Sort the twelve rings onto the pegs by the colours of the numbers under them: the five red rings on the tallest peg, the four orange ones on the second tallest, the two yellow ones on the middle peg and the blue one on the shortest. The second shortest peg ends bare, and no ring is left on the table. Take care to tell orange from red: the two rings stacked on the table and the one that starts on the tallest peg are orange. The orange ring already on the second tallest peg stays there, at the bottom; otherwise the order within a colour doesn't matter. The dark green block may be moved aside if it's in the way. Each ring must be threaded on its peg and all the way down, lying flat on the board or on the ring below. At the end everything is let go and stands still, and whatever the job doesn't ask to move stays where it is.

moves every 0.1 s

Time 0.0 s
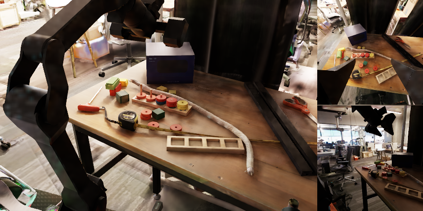C529 R502558436536563569588500453086

R500501503499499500500
R499505512497496500500
R498510525494491499500
R496516537491486499500
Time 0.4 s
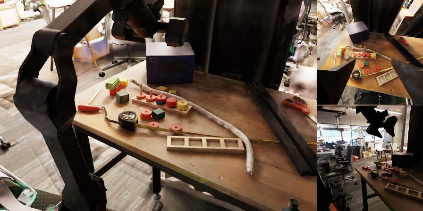C529 R501561443531567567592497460086

R494523545489482500500
R492530551489480500500
R489537555488478500500
R485543556488476500500
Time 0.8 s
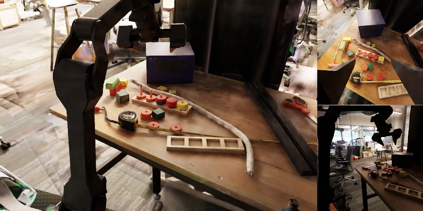C529 R498575463512578561599494489086

R482548553489476501500
R479551549490477501500
R479552543491478501500
R479548535493480502500
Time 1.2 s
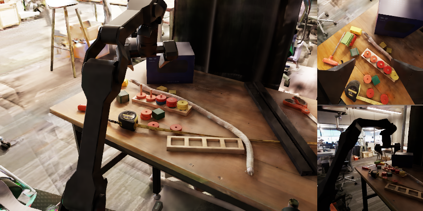C529 R489597482492586550598497521086

R482541527495484502500
R485532519496488501500
R490518511498493501500
R496506504
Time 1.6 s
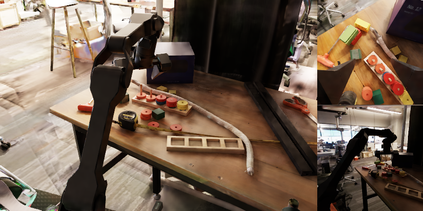C529 R484609488483588543594501535086

hold
hold
hold
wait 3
R500504500500500500460
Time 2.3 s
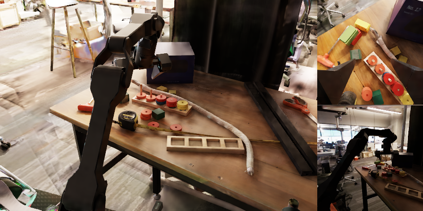C529 R484609488483588544594501535079

R501508501500500500460
R501508501500500500472
R501508500500498500494
R500510500500495500510
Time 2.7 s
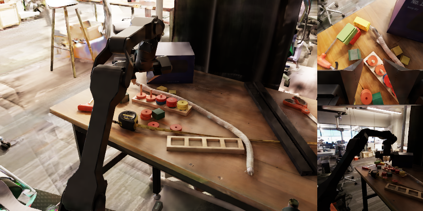C529 R484612489482588544593501537044

R499509500500494500500
R500509500500494500500
R500510499499494500500
R499509499499495500500
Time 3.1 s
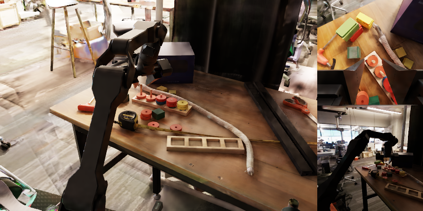C529 R484615488478588542590501544042

R500508500500495500500
R499508500500495500500
R500508500500496500500
R500507500499496500500
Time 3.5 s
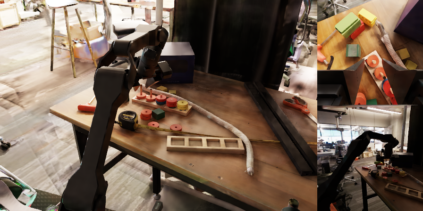C529 R484618488476588541587501550042

R500505500500497500500
R500505500500497500500
R500506499500497500500
R501505500500497500500
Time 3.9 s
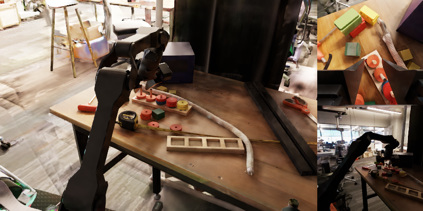C529 R484620488474588540585501553042

R500505500499497500500
R500504500499497500500
R500504499
R500505500500497500500
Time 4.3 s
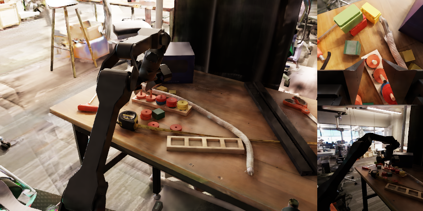C529 R484621488473588538583501556042

R500506500500497500500
R500505500500497500500
R499505499500497500500
R500505500500497500500
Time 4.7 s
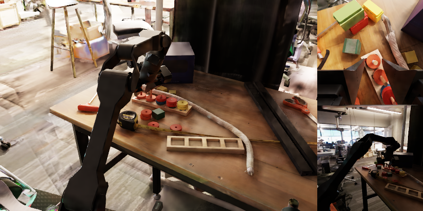C529 R484623488471588538580501560042

R500503500
hold
hold
hold
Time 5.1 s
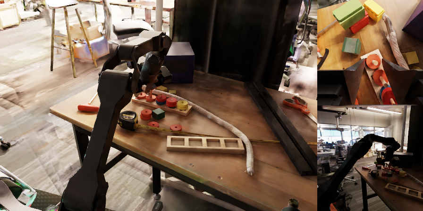C529 R484623488471588537580501561042

R500501500500500500484
R500501500500500500484
R500501500500500500493
R500501499500500500494
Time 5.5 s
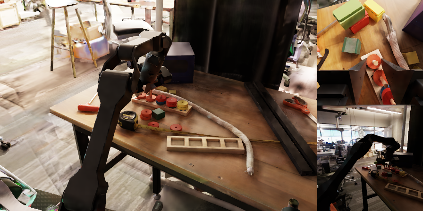C529 R484623488471588537580501561033

R500500500500500500494
R500500500500500500494
R500493500500505500505
R500486500500510501500
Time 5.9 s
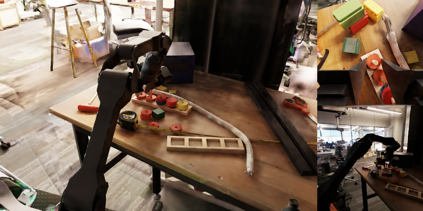C529 R484622488472588538582501557033

R500481500500513501500
R500480500500513500500
R500481500500512500500
R501480500500513500500
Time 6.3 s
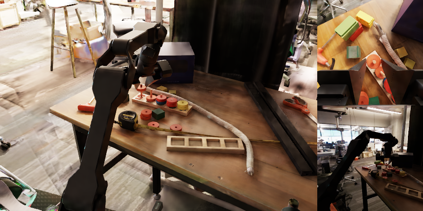C529 R484615488479588542591501542033

R501479499501510500500
R502480499501507500500
R504488497
R508495495500499500500
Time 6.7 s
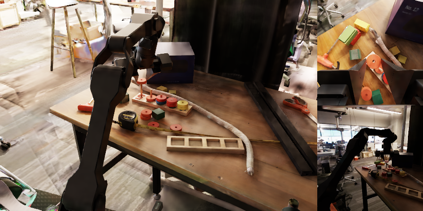C529 R485609488483588544594501535033

R509500495
R507499496500498500500
R506500497500498500500
R505502497
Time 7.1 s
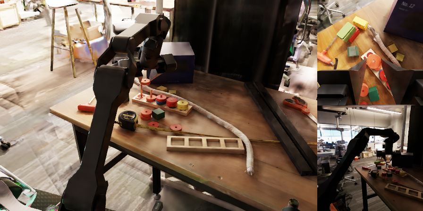C529 R488609486482588544593501537033

R505502497500498500500
R505502497
R505501498
R504502498500499500500
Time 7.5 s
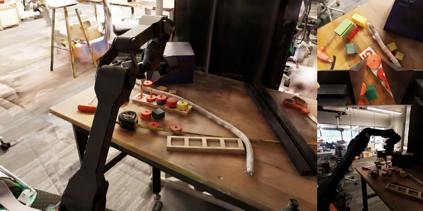C529 R490610485481588543592501538033

R503501499
R503501498
R502502499500499500500
R503502498
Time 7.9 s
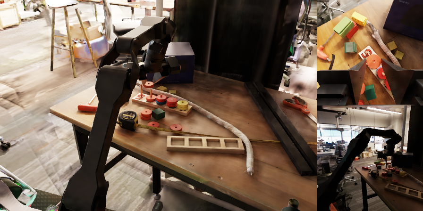C529 R491611485480588543592501540033

R503500499
R503503498500499500500
R503502498
R503503498
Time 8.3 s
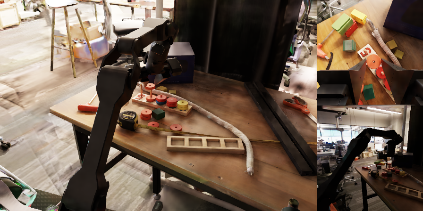C529 R492612484480588542591501541033

R503501499500499500500
R503501498
hold
hold
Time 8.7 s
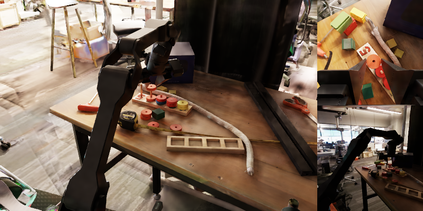C529 R493613484479588542591502541033

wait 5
R500500501
R500501502
R500501502
R500504501
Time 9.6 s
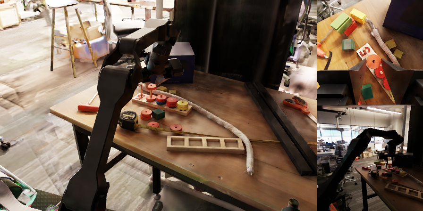C529 R493613484479588543591501541033

R500506499
R501504500
R500504500
R500504500
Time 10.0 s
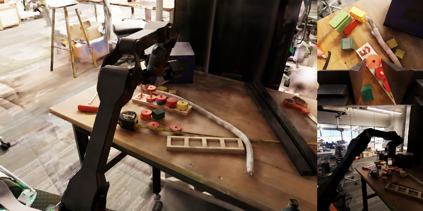C529 R493614484479588542591502542033

R500505500
R500504500
R500504500
R500503500
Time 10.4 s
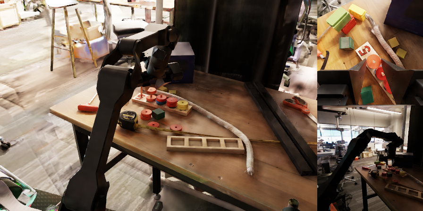C529 R493616484479588542591502541033

R500503500
R499504500
R500505500
R500504500
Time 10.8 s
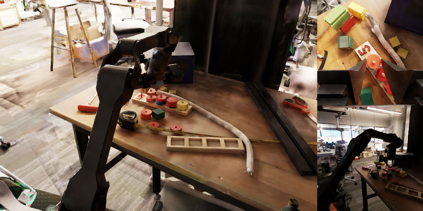C529 R493618484479588542591502541033

R500504500
R500504501
R501504500
R500503500
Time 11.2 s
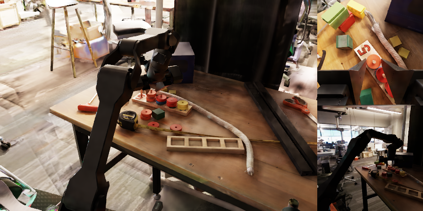C529 R493619484479588542591502542033

R500504500
R500504500
R500504500
R500503500
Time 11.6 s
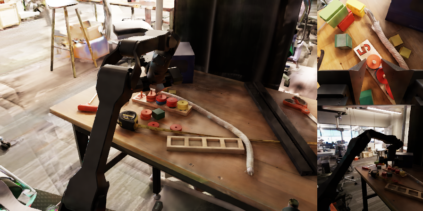C529 R493621484479588542591502542033

R500502500
hold
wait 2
R500501500500500499514
R500500500500500499511
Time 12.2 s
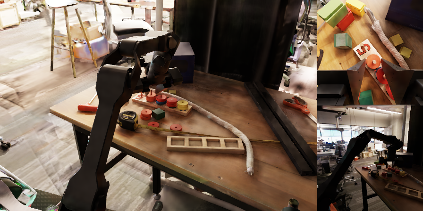C529 R493621484480588542591501541042

R500501500500500500507
hold
R500500500500500500505
hold
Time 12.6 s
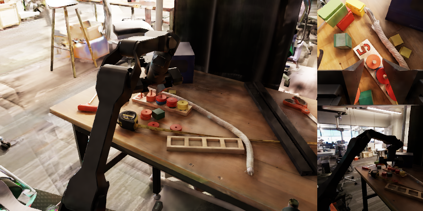C529 R493621484480588543591501541044

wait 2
R500493500
R500486500
R505485496
R510489494
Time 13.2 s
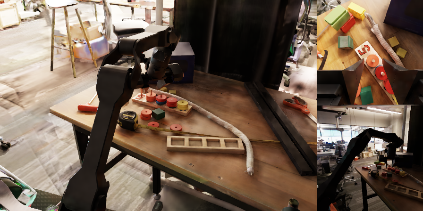C529 R494616483480588543591501541044

R510495494
R507498496
R505500497
R504500498
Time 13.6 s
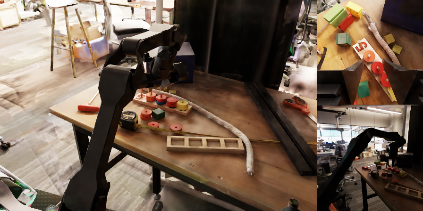C529 R497616482480588543591501541044

R504500497
R504500498
R503501498
R503500498
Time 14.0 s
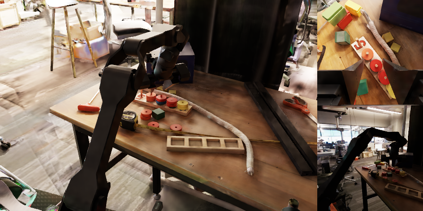C529 R499616481480588543591501541044

R503500498
R503500498
R504499498
R503500498
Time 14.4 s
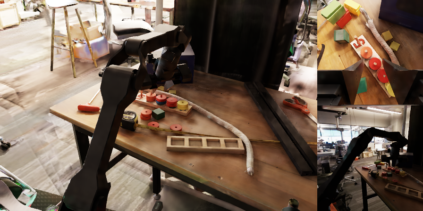C529 R500616480480588543591501541044

R503501498
R504500498
R504500498
R503500498
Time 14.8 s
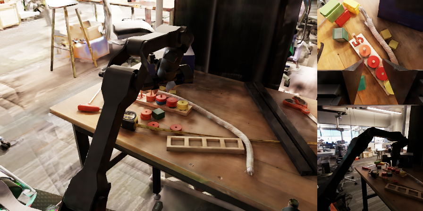C529 R502616479480588543591501541044

hold
hold
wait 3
R500502500
R500504501
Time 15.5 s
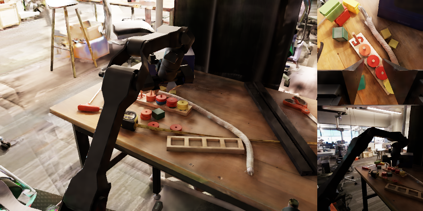C529 R502616479480588543591501541044

R500504500
R500504500
R500504500
R500504500
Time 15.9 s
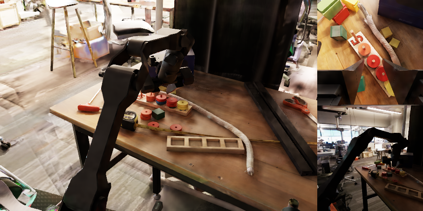C529 R502618479479588543591501541044

R500504500
R500504500
R501504501
R500504501
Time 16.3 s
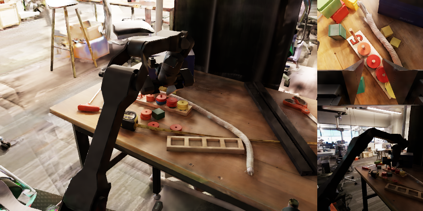C529 R502620479480588543591501541044

R500504500
R500504500
R500504500
hold
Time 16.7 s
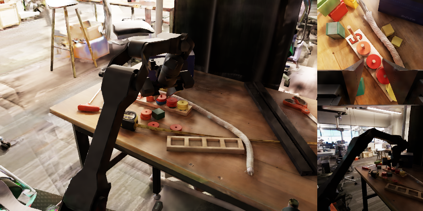C529 R502621479479588543591501541044

hold
hold
hold
R500499500500499500483
R501500500500500500483
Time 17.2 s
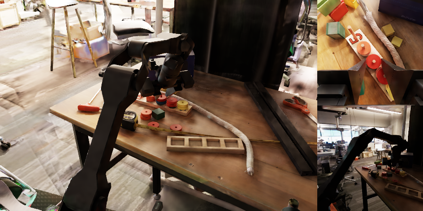C529 R502621479479588543591501542034

R500500500500500500493
R500501500500500500494
R500499500500500500494
R500500500500500500494
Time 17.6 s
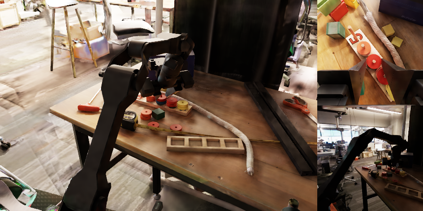C529 R502621479479588543591501542033

R501492500500500499504
R499485500
R499481500
R499482500
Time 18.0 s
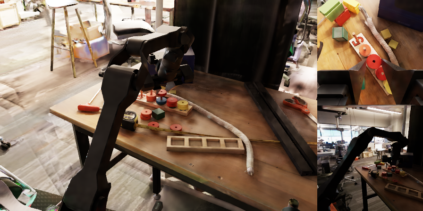C529 R502615479480588543591500542033

R496484502
R493485503
R489489505501499499500
R489493506
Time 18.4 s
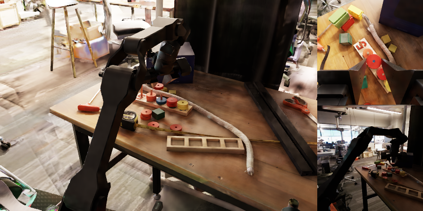C529 R499611480480588543590500543033

R491496505
R491496505501499499500
R489497506
R491498505501500498500
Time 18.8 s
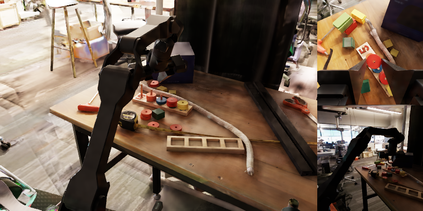C529 R495609483481588543590498544033

R491498505
R492500504
R493499505500499499500
R493499504
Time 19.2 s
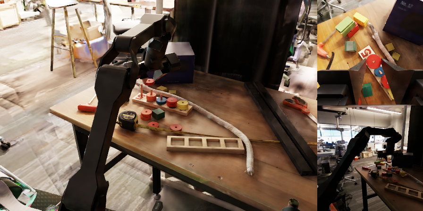C529 R491609485482588544590497544033

R493500504
R494500503
R495501503501500499500
R496502502
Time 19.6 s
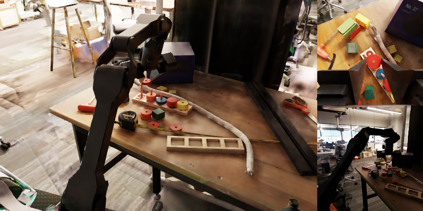C529 R489609486482588544589496545033

R496501503
R496500502
R497499502
R497501502500499499500
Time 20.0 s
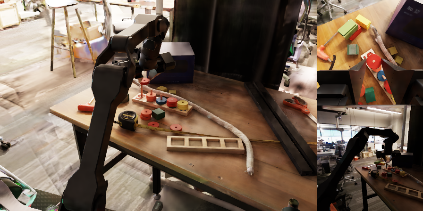C529 R487609487483588544589495545033

R497500502
R496501502
R497501502
R496502502
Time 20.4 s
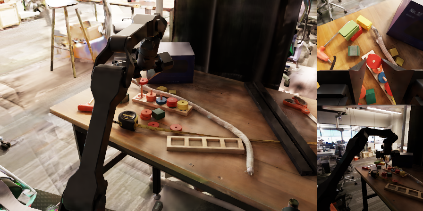C529 R486609487483588544589494546033

R497501502
R497501502
R497501502501499499500
R497502502
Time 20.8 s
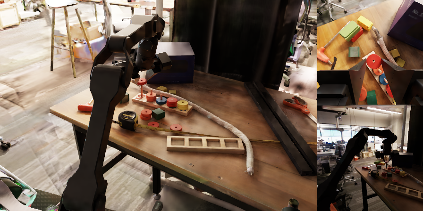C529 R485610488483588544589494546033

R498501501
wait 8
R500500500
R502501501
R501502501
R501503500
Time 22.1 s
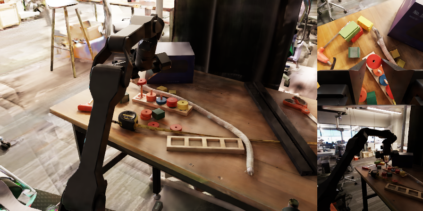C529 R484610488483588545589494546033

R500504500
R500506500
R500504500
R500503500
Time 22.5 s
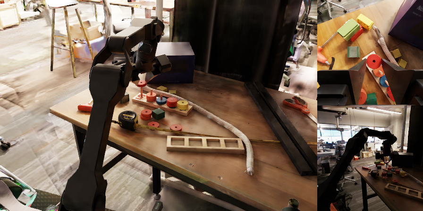C529 R484612488483588545589494546033

R500503500500498500500
R500505501500497500500
R500505501500496500500
R500505500500496500500
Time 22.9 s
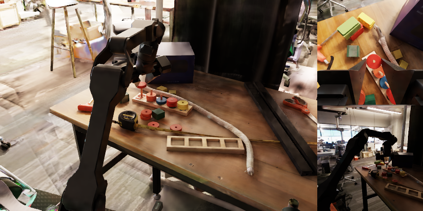C529 R484614488482588544587494549033

R500504500500497500500
R500505499499496500500
R500505500500496500500
R500505500500496500500
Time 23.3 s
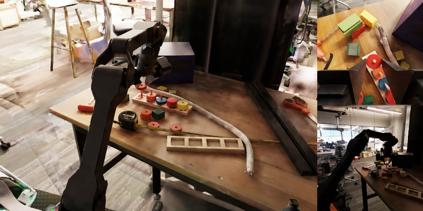C529 R484615488479588543584494554033

R500505500500497500500
R500504501500496500500
R499505500499496500500
R500504500500497500500
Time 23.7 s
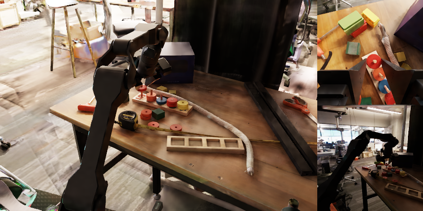C529 R484617488477588542581494558033

R500504500500497500500
R500505500500496500500
R499504500500496500500
R500504500500496500500
